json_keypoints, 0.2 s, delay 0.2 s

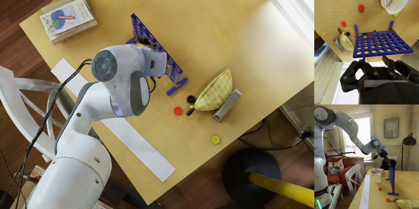R 647 58 268, 47 -18 -87, 43 90 5, 67. Camera 400 -70 1266, 10 6 -99, 49 -87 0
{"arm": {"points": [591.1, 78.7, 372.4, 628.3, 18.6, 266.1, 665.9, 96.6, 270.5]}}

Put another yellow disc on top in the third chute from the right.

{"arm": {"points": [548.5, 26.8, 390.0, 563.5, -19.3, 272.1, 607.8, 53.6, 280.4]}}
